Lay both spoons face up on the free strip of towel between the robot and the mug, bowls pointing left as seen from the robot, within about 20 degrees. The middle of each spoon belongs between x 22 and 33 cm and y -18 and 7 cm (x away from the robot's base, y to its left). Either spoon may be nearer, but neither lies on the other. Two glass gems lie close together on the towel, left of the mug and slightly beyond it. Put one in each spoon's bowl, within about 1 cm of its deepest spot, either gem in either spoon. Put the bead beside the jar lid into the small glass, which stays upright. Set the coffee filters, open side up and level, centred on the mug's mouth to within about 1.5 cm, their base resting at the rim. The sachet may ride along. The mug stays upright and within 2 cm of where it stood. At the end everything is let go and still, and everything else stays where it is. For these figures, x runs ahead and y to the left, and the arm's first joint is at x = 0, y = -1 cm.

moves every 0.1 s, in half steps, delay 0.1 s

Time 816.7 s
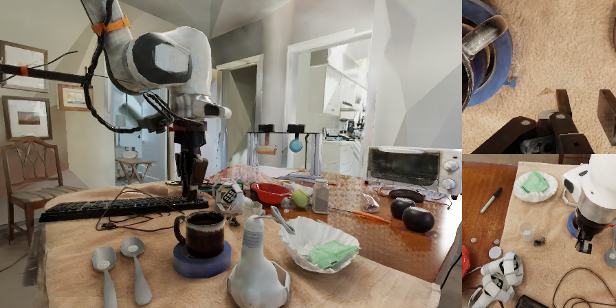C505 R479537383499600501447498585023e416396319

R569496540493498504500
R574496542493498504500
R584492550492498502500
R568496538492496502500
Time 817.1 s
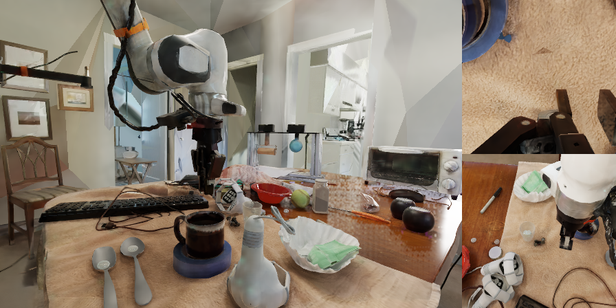C505 R488535390499600502447498585023e422398323

R571500541492498502500
R574502544493498504500
R585500552492498502500
R568502538492498502500
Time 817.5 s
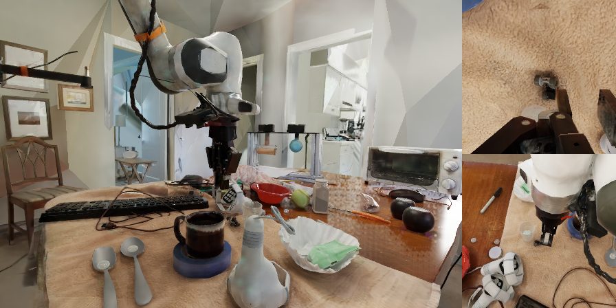C505 R497534396499600502447498585023e427401327

R571510541492498502500
R576514544492498502500
R585516552494498502500
R569514540492498502500
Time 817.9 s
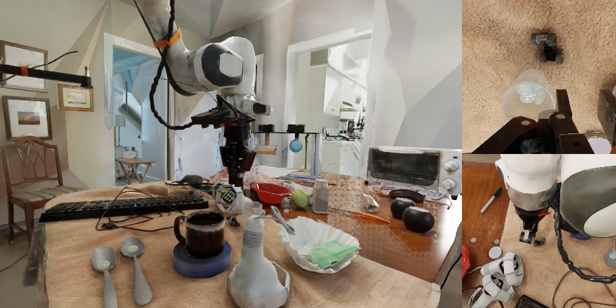C505 R506534403500600502447498585023e433405332

R570524539492498502500
R574530542492498502500
R582536548494498502500
R566530538494498502500
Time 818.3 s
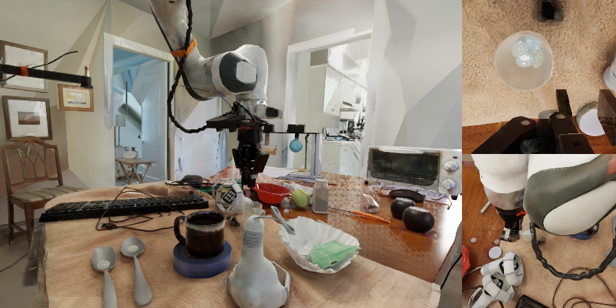C505 R514537409500600502447498585023e440410336

R565542537492498502500
R563550535492496502500
R563554535492496502500
R549544525492496502500
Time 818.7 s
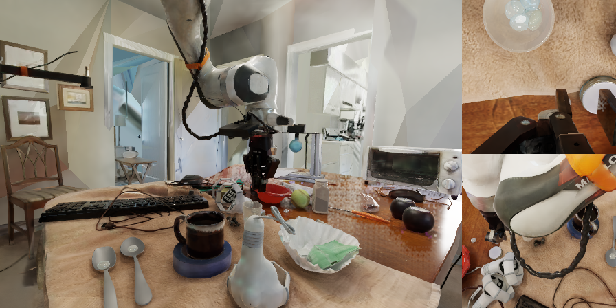C505 R522542415501600502447498585023e446417341

R542544521494496502500
R534538515494496502500
R531536513494498502500
R528530510494498502500
